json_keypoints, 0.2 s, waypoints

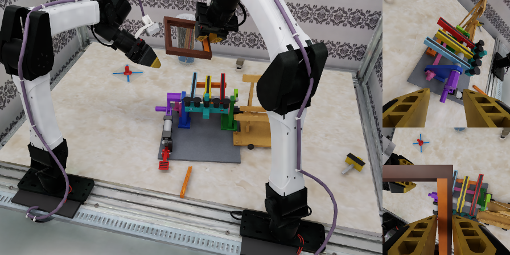R 323 -43 324, 34 36 -87, 36 -90 -24, 17. L 348 112 207, 8 -78 -62, -77 -44 45, 40. Camera -433 -181 755, 69 17 -70, 23 -97 -1
{"right": {"points": [282.7, -86.2, 428.3, 316.5, -26.3, 328.3, 329.6, -59.5, 319.6]}, "left": {"points": [338.7, 205.2, 281.6, 324.5, 98.5, 220.6, 371.4, 125.1, 193.1]}}

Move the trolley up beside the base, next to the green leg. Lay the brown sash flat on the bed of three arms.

{"right": {"points": [290.1, -105.3, 439.7, 338.2, -53.4, 342.3, 345.1, -71.7, 338.0]}, "left": {"points": [338.6, 205.2, 281.6, 324.4, 98.4, 220.7, 371.3, 125.0, 193.2]}}
